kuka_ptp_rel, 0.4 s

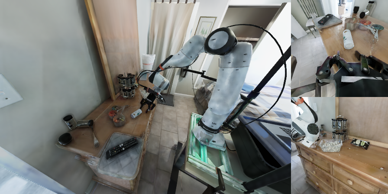R joints -26 15 18 -137 70 126 39, 496 101 304, 17 80 -58, 98 -22 -2, 64. Camera 234 598 801, 38 -75 -54, -88 -47 4

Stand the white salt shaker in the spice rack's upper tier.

PTP_REL {A1 0.08, A2 -0.17, A3 0.10, A4 -0.11, A5 -0.05, A6 0.40, A7 0.41}
